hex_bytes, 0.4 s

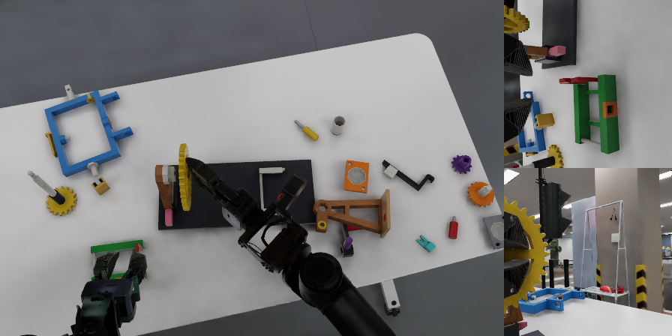R -126 958 385, -74 1 68, 0 100 -2, 12. L -242 972 207, -4 70 72, -100 0 -6, 27. Camera 1099, 0 93 37, 100 0 0

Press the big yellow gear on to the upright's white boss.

7C57FB8358027FC7FEFFF800800800800800800B3A
